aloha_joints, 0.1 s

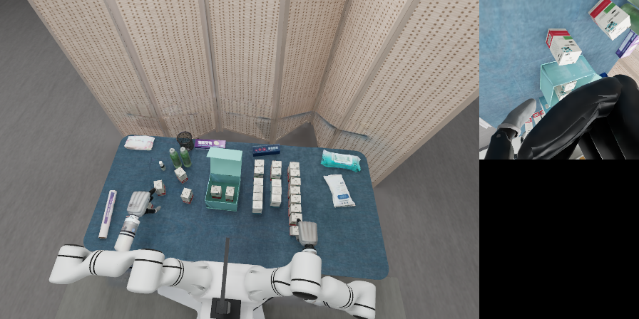R joints -10 -94 7 -90 87 -76 143, 259 -302 89, 28 39 -88, 95 2 31, 37, tips -20 97 123, -32 132 134, -30 88 80, -45 93 66, -61 88 57. L joints 0 -67 -5 -96 92 82 2, 314 353 212, 40 -59 -70, 90 11 42, 53, tips -4 84 134, 11 133 144, 18 90 83, 33 90 74, 51 91 69. Camera -86 -44 1317, 50 4 -86, 7 -100 0
[-0.007, -1.168, -0.090, -1.682, 1.608, 1.429, 0.034, 0.50, -0.004, 0.084, 0.134, 0.011, 0.133, 0.144, 0.018, 0.090, 0.083, 0.033, 0.090, 0.074, 0.051, 0.091, 0.069, -0.171, -1.639, 0.117, -1.577, 1.519, -1.331, 2.489, 0.36, -0.020, 0.097, 0.123, -0.032, 0.132, 0.134, -0.030, 0.088, 0.080, -0.045, 0.093, 0.066, -0.061, 0.088, 0.057]

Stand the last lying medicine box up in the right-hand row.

[-0.007, -1.168, -0.090, -1.682, 1.608, 1.429, 0.034, 0.54, -0.004, 0.084, 0.133, 0.011, 0.132, 0.144, 0.018, 0.090, 0.083, 0.033, 0.090, 0.074, 0.051, 0.091, 0.069, -0.163, -1.660, 0.121, -1.540, 1.521, -1.328, 2.505, 0.56, -0.021, 0.096, 0.123, -0.032, 0.132, 0.134, -0.030, 0.088, 0.080, -0.045, 0.093, 0.066, -0.061, 0.088, 0.057]
